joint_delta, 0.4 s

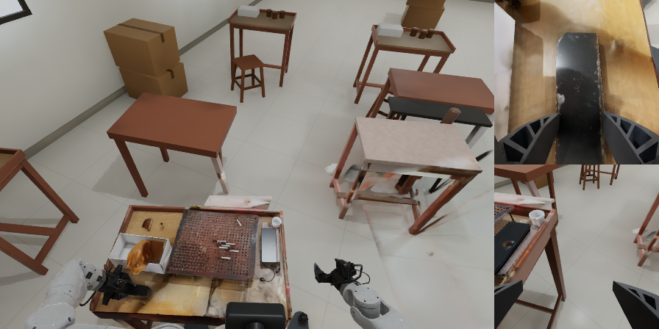R joints -6 21 -30 -133 73 8 -12, 359 -304 157, 78 23 -58, 26 -96 -3, 89. L joints 153 4 -108 -68 -16 -40 -45, 267 528 22, 11 -36 -93, -98 9 -15, 49. Camera -64 22 1205, 68 2 -74, 4 -100 2

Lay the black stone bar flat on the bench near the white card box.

R500500500500500500500499 L490486497493511504492521
